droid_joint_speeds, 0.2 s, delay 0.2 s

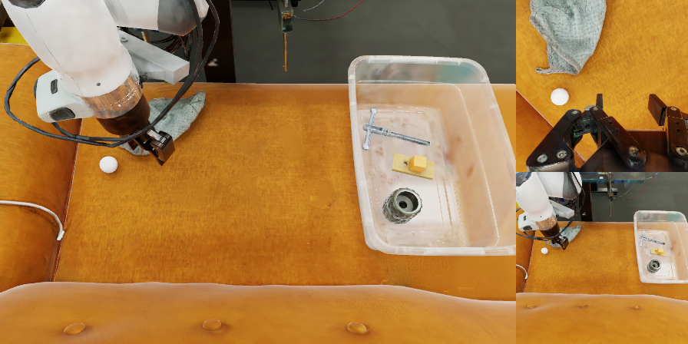R joints -13 60 -1 -125 -6 184 22, 428 -104 130, -3 0 -100, 51 86 -1, 60. Camera 730 95 657, -44 0 -90, 1 100 0

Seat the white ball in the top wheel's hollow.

[-0.30, 0.12, 0.00, 0.18, -0.12, -0.08, -0.18, 0.31]
